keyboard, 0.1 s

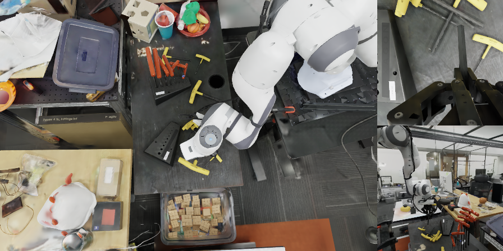R 54 1143 226, -4 100 7, 91 7 -41, 10. Camera 1272, 0 96 28, 100 0 0

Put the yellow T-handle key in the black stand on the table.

> d10 f5 i2 l1 x10
